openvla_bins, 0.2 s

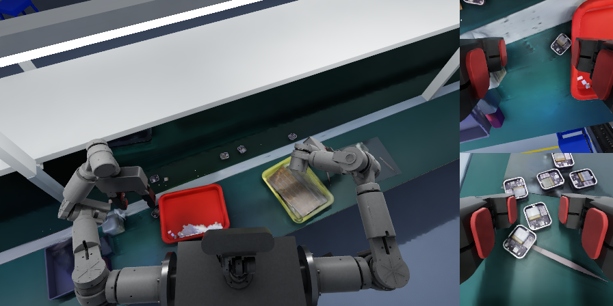R 562 43 1458, 61 15 78, 43 76 -49, 72. L -413 231 1249, 2 56 83, 100 -3 -1, 106. Camera 1293, -2 -53 -85

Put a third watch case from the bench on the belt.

128 128 129 129 128 128 132 128 128 128 128 128 128 255
